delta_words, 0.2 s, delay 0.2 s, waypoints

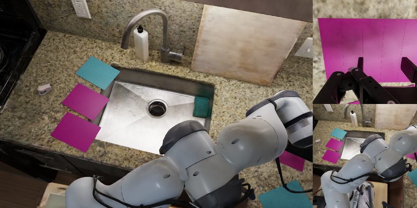R 515 984 324, -1 100 1, -91 -2 42, 60. Camera 1023, 0 89 46, 100 0 0

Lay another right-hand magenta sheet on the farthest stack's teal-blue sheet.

R right 25 down 5 near 20 tipnear 1 cw 1 close 1
